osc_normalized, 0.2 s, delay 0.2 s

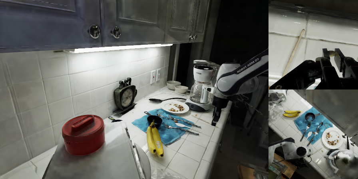R 295 -331 46, 4 1 -100, 3 100 1, 13. Camera 395 525 506, 41 -85 -34, -90 -44 2

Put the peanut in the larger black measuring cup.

[-0.002, -0.003, -0.001, 0.001, 0.000, -0.004, 0.71]
